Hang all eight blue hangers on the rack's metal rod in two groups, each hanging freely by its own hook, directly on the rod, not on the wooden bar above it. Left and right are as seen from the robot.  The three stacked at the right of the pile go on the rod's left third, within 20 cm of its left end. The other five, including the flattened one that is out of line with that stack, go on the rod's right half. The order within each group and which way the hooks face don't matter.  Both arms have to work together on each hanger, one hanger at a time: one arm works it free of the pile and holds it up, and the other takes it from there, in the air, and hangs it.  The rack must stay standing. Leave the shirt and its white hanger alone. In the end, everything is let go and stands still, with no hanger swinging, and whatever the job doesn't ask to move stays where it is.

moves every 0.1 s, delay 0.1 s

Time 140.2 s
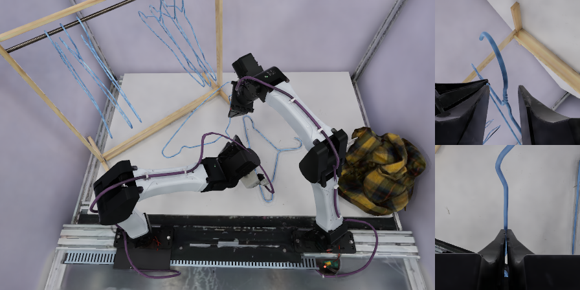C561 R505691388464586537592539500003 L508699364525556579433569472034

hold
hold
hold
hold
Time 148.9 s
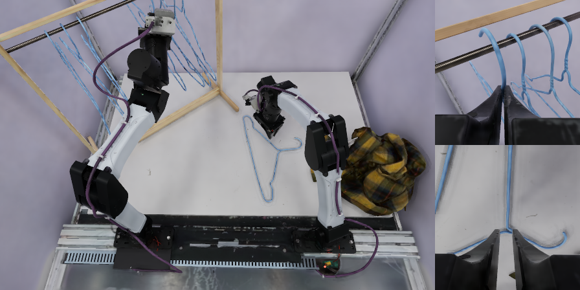C561 R545729388491599509577501564017 L452612416494457590594528520003

L496504512501501500497
L497504512
L498504512501501500497
L500503509499501498497
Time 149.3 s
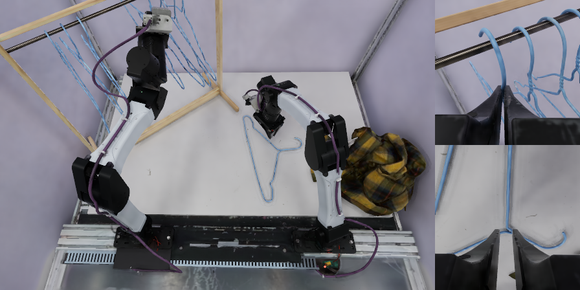C561 R545729388491599509577501564017 L450614419493457590594528521003

L501501507497501496497
R501508500 L502501503494501494497
R502516499501500500500 L502504502491501493497
R502516499 L503509503491501495497
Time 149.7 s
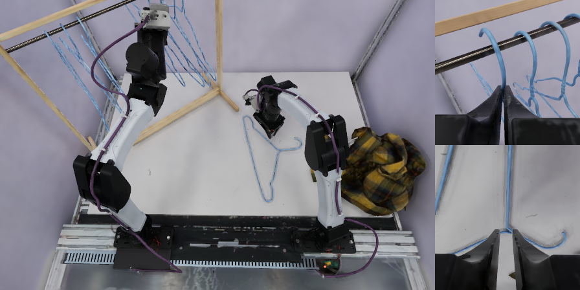C561 R545729388491599509577501564017 L449612420492458590595525520003

R502521499 L505512502489501495497
R501519500502499501500 L505512502488501495497
R501517501 L505510501490501495497
R501517500 L505509500490501494497
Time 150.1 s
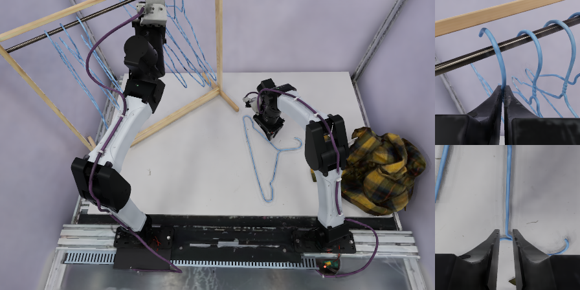C561 R545734387491599509577501564017 L448612420489466593596521519003

R500514502 L507513501488501494497
R499511502 L508512501489501495497
R500513500 L508512500490501495497
R500515499 L509516501489501495497
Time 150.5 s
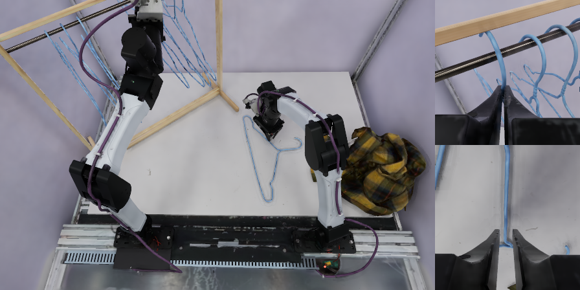C561 R545735388491599511577500564017 L448612419487473595597517518003

R500515498 L508515502490501496497
R501518497 L508513502490502496497
R501520497 L508513501490502495497
R501518497 L508513501492501496497
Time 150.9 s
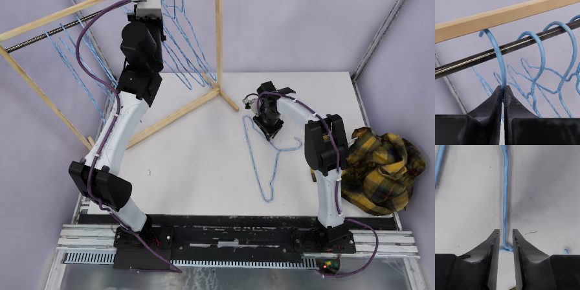C561 R545737389490599512577500564017 L449612419487479597598514516003

R501516497 L507513502493501498497
R501513496 L507513502495501499497
R501511496 L507511502496501500497
R501511496 L507508502497501500497
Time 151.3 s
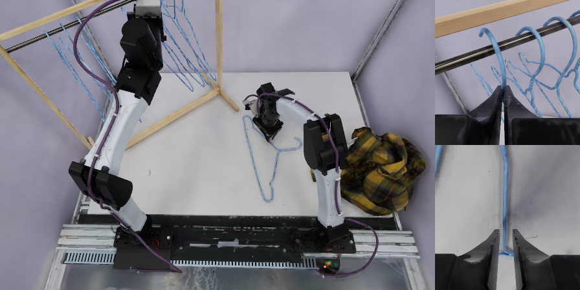C561 R545738389490599512577500564017 L449614419486483598598512516003

R501510496 L506507502
R501509496 L504505502
R501506498 L501502501
R500503499
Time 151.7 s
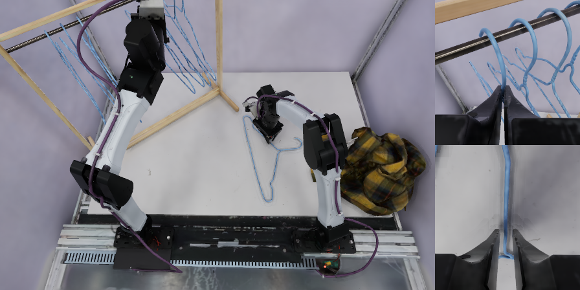C561 R545740388491599511577500564017 L451616419487485598598513515003

hold
hold
hold
hold
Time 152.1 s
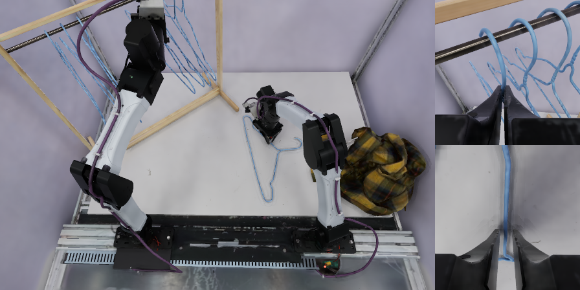C561 R545741388491599511577500564017 L451616419487485598598513515003

R500499500500500500492 L500499499500500500518
R500499500500500500492 L500500500500500500518
R500499500500500500495 L500499499500500500516
hold
hold
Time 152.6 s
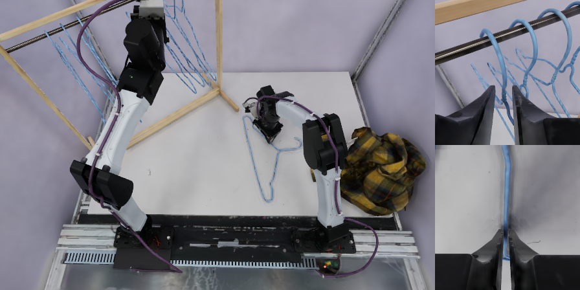C561 R545741388491599511577500564008 L451616419487485598598513515020

hold
hold
R500499500500500500491 L500501493
R500499500500500500491 L501502487
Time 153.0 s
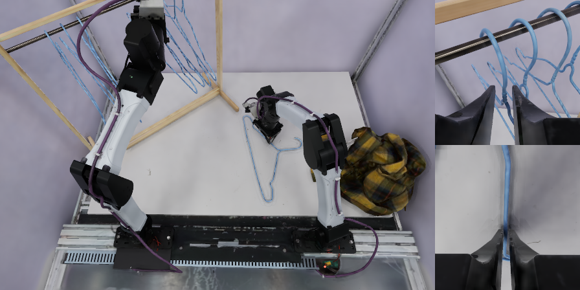C561 R545741388491599511577500564004 L451616419487486598598513515020

L502503479
L501503470
L501500464502500501500
L501497462503500502500
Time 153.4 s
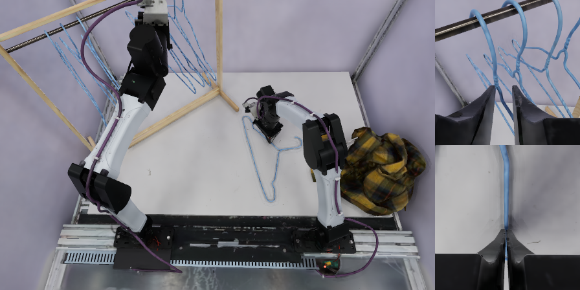C561 R545741388491599511577500564003 L453619414489489599598514513020

R500490500 L506502463503502508500
R500480500 L511508466501503514500
R495469499500503501498 L517517468500504520500
R491459501502505503498 L520520470499505524500
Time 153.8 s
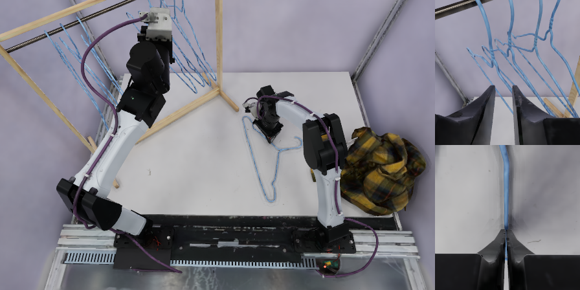C561 R545740388491599510577500564003 L457621404493488599598520509020

R482452502504510506498 L520521471500506526500
R475447500506514508498 L517519472501506527500
R474450499506513509498 L510512478502504522500
R467446498507515511498 L509510480502504521500
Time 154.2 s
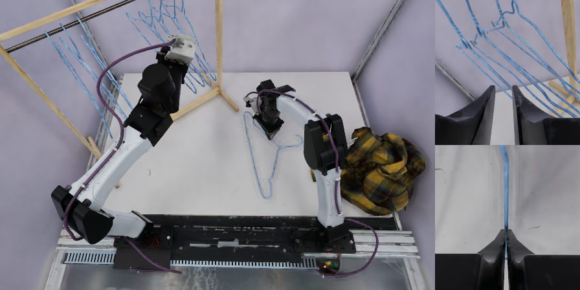C561 R543732388490599512582501557003 L466631395506491599590544499020

R463444498508516512498 L510511481502504520500
R464448498507516512498 L510515481502504519500
R462446497507517513498 L511518480502505520505
R461444497508518515498 L510518480502504521505
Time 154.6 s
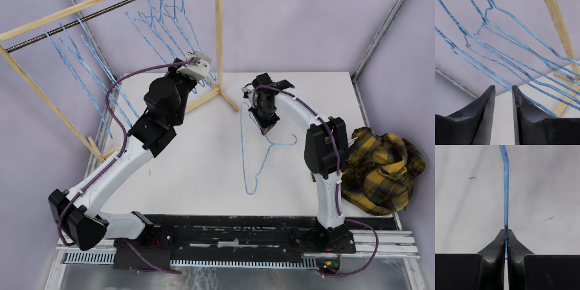C561 R535722388486597518589504546003 L470636390513493599581559493021

R464446497507517514498 L509515481502504520500
R463443496508518515498 L511515481503504520500
R461441497509519515498 L511517481503504521500
R464445496508518514498 L509517482503504519500
